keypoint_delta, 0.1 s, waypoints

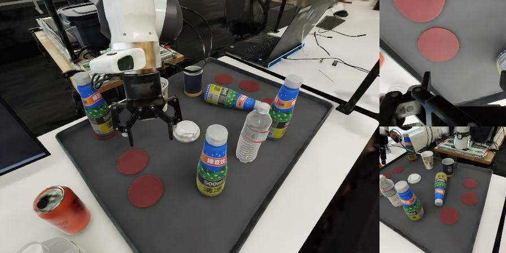R -95 338 286, 4 93 -36, 97 5 25, 88. Camera 477, -1 71 71, 100 1 0

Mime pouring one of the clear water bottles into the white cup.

R484495452485489487499491465
